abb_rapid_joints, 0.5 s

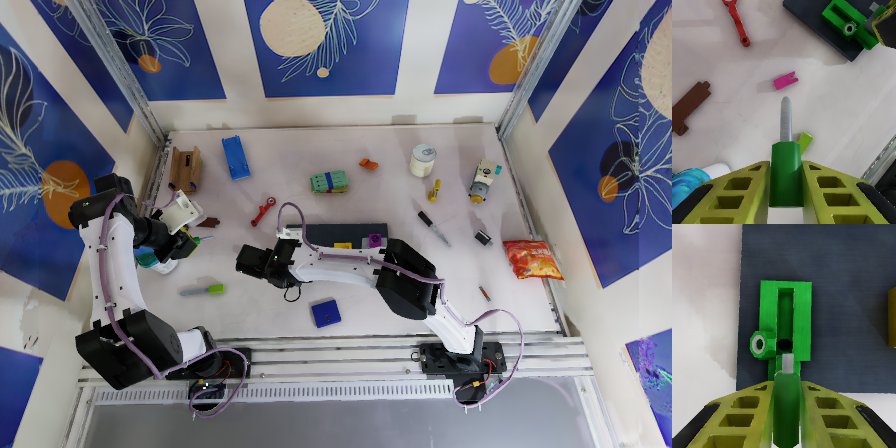R joints 72 126 103 -59 29 69, 224 97 69, 49 -3 -87, 0 -100 3, 12. L joints 23 72 74 -84 25 73, 227 323 209, 27 -34 -90, -78 -63 1, 16. Camera -169 -15 949, 51 1 -86, -2 -100 -2
T_ROB_R: MoveAbsJ [71.5,125.6,102.6,-58.8,28.7,69.1], vmax, fine, tool0;
T_ROB_R: g_MoveTo 12.1;
T_ROB_L: MoveAbsJ [23.3,72.2,73.7,-83.6,25.5,73.4], vmax, fine, tool0;
T_ROB_L: g_MoveTo 16.4;

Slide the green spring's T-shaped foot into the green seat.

T_ROB_R: MoveAbsJ [71.1,126.3,104.1,-59.6,29.1,69.0], vmax, fine, tool0;
T_ROB_R: g_MoveTo 0.0;
T_ROB_L: g_MoveTo 0.0;
